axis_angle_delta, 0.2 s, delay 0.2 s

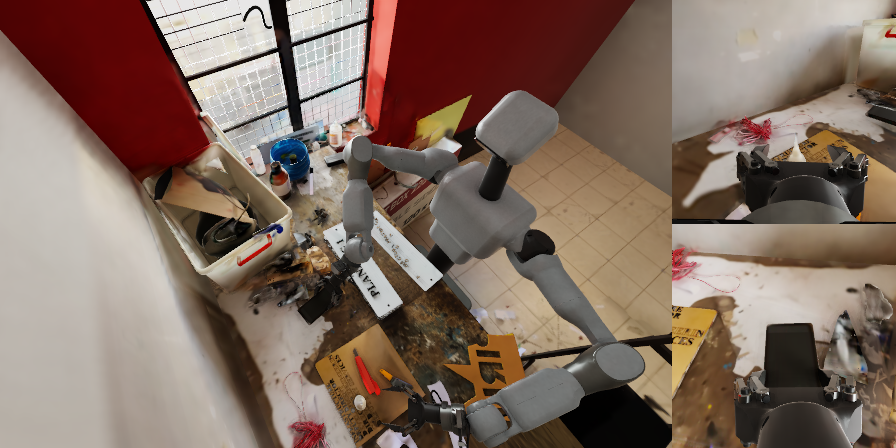R 644 -81 44, 60 9 -79, 16 -99 0, 75. L 653 326 149, 71 -57 -42, -63 -78 0, 88. Camera 762 227 1193, -27 -44 -86, -85 53 0

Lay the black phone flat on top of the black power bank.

right position: 0.3 0.1 1.5; rotation: 0.31 -0.95 0.09 0.6; gripper: 6.0
left position: 0.0 0.0 0.0; rotation: 0.84 0.55 0.04 0.1; gripper: 8.9
